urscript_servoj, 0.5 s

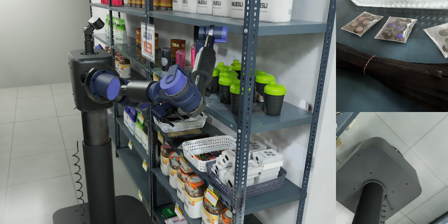R joints 65 9 -24 -110 119 122 97, 281 -543 427, -2 2 -100, -70 -72 -1, 90. L joints 59 45 -20 -103 11 10 -50, 478 107 107, 42 -84 -35, -91 -39 -15, 90. Camera -294 -1656 876, 35 87 -34, 93 -37 0
servoj([1.1421, 0.1542, -0.4144, -1.9258, 2.0834, 2.1340, 1.6961]) # right
rq_move(1) # right
servoj([1.0261, 0.7896, -0.3522, -1.8034, 0.1878, 0.1699, -0.8782]) # left
rq_move(0) # left

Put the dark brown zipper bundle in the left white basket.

servoj([0.9558, 1.0989, -0.4088, -1.6882, 0.1508, 0.6925, -1.0037]) # left
rq_move(3) # left
